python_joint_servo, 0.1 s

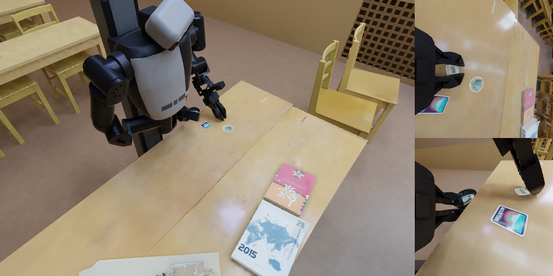R joints 15 -7 70 -94 -67 33 -36, -93 255 -28, -18 64 -75, 21 -72 -66, 6. L joints 80 22 11 -131 32 8 13, 98 343 12, 61 9 -79, 14 -99 0, 20. Camera 720 -579 1017, -43 53 -73, 78 63 0
right.servo_j([0.256, -0.115, 1.228, -1.640, -1.164, 0.573, -0.637])
right.gripper.move(0.006)
left.servo_j([1.397, 0.381, 0.186, -2.288, 0.561, 0.133, 0.235])
left.gripper.move(0.020)

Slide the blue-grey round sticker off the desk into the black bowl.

right.servo_j([0.253, -0.097, 1.232, -1.620, -1.160, 0.571, -0.639])
right.gripper.move(0.000)
left.servo_j([1.392, 0.382, 0.182, -2.281, 0.560, 0.136, 0.235])
